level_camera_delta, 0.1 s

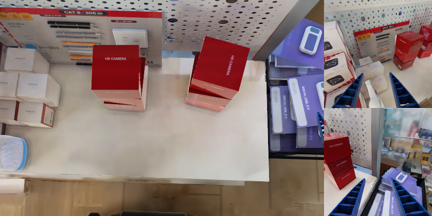R 396 771 141, -35 27 90, 93 -6 37, 52. L -410 680 67, 42 31 86, 89 4 -45, 52. Camera 994, 0 98 19, 100 0 0

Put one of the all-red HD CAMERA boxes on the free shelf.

R487495502499496498498 L509502504499504501498
